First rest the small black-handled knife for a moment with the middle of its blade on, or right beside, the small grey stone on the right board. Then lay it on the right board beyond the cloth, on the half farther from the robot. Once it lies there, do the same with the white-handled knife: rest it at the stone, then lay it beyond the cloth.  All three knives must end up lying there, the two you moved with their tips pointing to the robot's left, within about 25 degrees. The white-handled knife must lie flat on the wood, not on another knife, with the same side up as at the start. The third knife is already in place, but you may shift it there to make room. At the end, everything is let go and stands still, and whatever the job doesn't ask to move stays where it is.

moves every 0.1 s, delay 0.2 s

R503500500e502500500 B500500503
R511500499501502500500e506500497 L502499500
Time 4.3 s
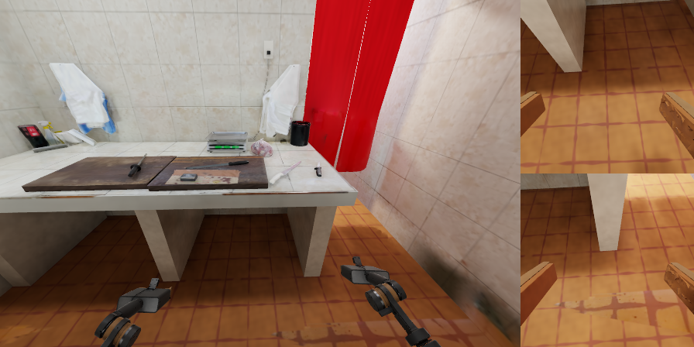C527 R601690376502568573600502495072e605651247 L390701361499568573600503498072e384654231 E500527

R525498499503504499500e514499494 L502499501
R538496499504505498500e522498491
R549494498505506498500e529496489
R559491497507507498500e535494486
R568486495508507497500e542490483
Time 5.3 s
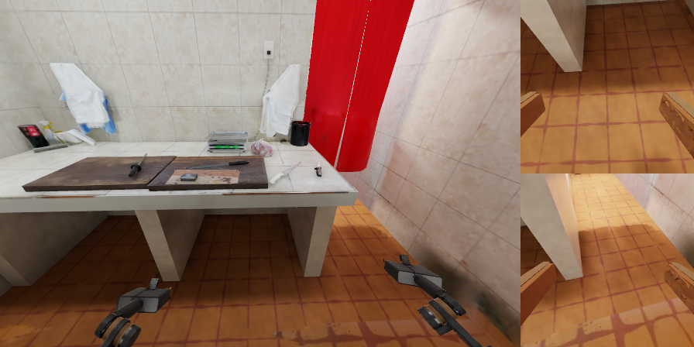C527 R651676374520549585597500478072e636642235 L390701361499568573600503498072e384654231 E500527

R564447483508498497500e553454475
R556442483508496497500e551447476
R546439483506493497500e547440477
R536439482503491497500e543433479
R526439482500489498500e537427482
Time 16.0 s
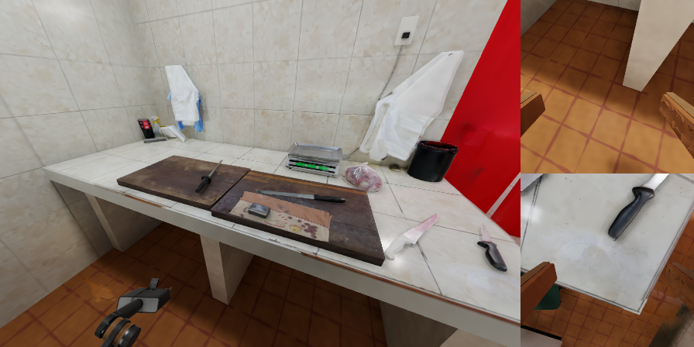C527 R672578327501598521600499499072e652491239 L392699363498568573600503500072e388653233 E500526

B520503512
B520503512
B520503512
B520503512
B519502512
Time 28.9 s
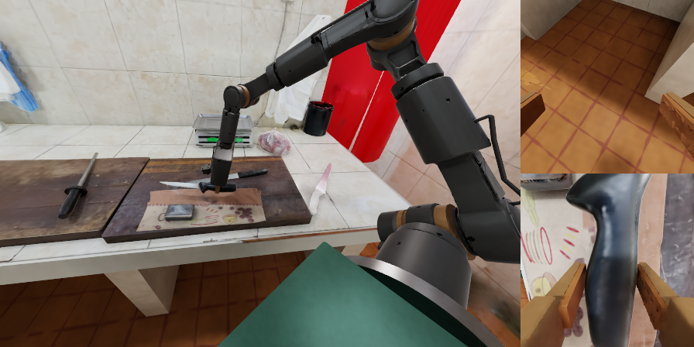C536 R470595362480598499493499600031e551488348 L337695264452568555577503564072e418649161 E460537

R483501559500495500490
R484501557500495500490
R483502557500496500490
R487514543
R489525531500499501490
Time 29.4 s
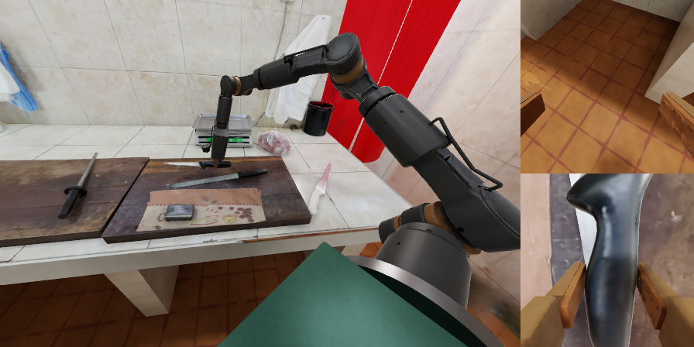C536 R461594394480598497482499598031e543504361 L337695264452568555577503564072e418649161 E460537

R495527516
R498525505
R500517501
R501511500
R501505500
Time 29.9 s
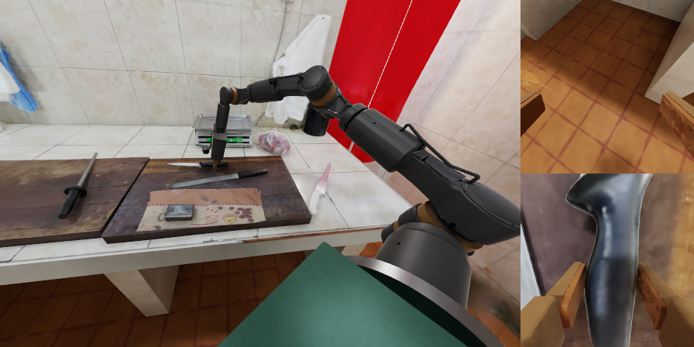C536 R457606405480598497481499598031e536517366 L337695264452568555577503564072e418649161 E460537

hold
hold
hold
R499499500500499500515
R500500500500500500515
R500500500500500500512
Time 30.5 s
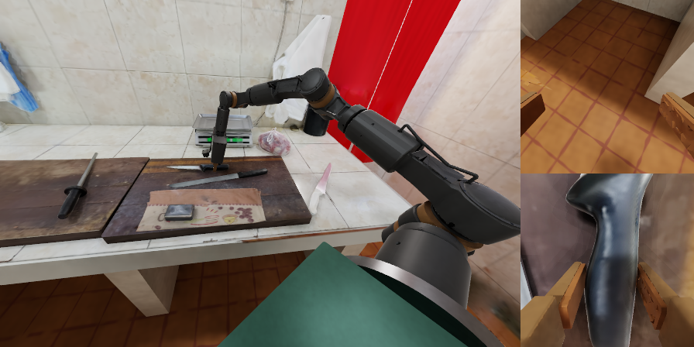C536 R457608405480598496480499598032e536518367 L337695264452568555577503564072e418649161 E460537

hold
hold
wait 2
R500488500
R500477500
R508470498500502500500
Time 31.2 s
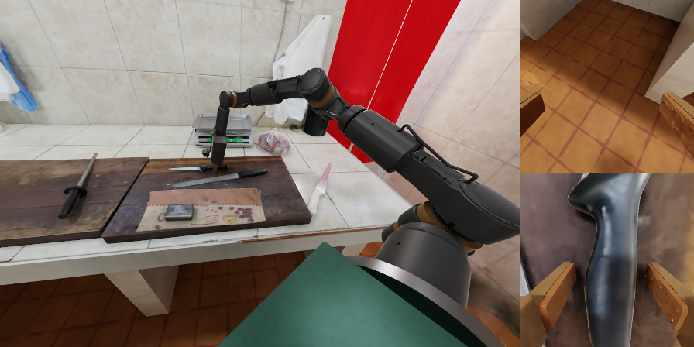C536 R458607405480598496480500598045e536517367 L337695264452568555577503564072e418649161 E460537

R517467495500504500500
R533478491501513500514
R548490489501521500514
R550497486500523500506
R547497487500526500500
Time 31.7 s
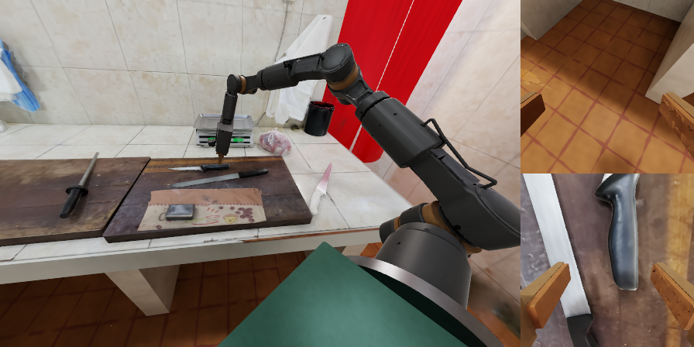C536 R467595401479598500494499600056e546505363 L337695264452568555577503564072e418649161 E460537

R543498489500527500500
R539498490500526500500
R538499490500526500500
R537499491500527500500
R535499491500526500500
